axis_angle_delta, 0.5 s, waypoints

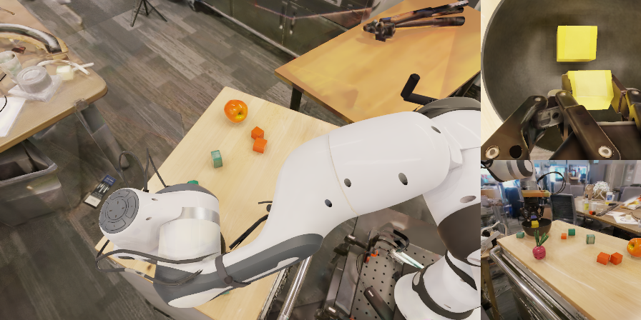R 571 223 56, -8 -17 -98, -94 33 2, 41. Camera 345 392 815, 26 -52 -81, -89 -45 0

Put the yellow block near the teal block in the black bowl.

position: 1.3 0.4 -2.2; rotation: 0.68 -0.72 0.13 2.7; gripper: 0.1
